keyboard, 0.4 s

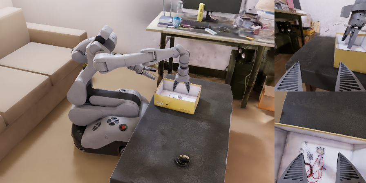R 346 1144 1687, 4 99 17, 98 -1 -20, 109. L 147 1121 1895, 92 38 -12, -13 0 -99, 119. Base. Camera 1221, 0 56 83, 100 0 0

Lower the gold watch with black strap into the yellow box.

R> a7 r81 s50 i3 e6 z6
